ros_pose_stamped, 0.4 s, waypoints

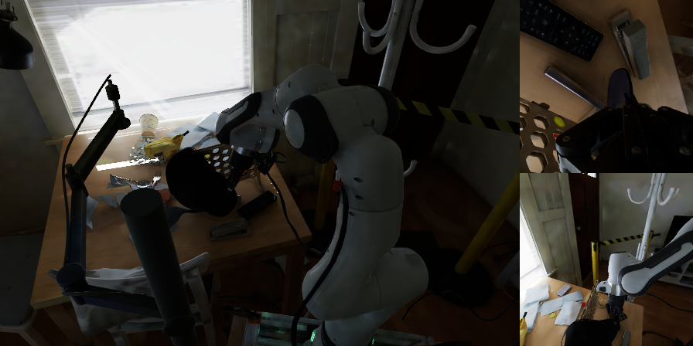R 430 378 141, -24 30 -92, -95 13 29, 2. Camera -404 153 986, 74 11 -66, 14 -99 0
pose: {position: {x: 0.4301, y: 0.3776, z: 0.1410}, orientation: {x: -0.629, y: 0.752, z: 0.197, w: 0.004}}
gripper: {position: 0.0016}

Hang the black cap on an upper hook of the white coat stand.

pose: {position: {x: 0.3700, y: 0.3736, z: 0.3101}, orientation: {x: -0.616, y: 0.767, z: 0.173, w: 0.038}}
gripper: {position: 0.0002}
